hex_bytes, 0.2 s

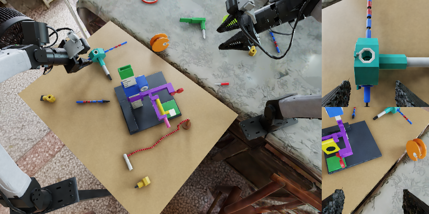R 168 468 400, -79 61 1, 1 0 100, 60. L -299 640 463, 53 70 48, 48 22 -85, 48. Camera 709, -2 93 37, 100 2 0

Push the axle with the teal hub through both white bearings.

8008008008008008005BC8028038647F67F380A7D9
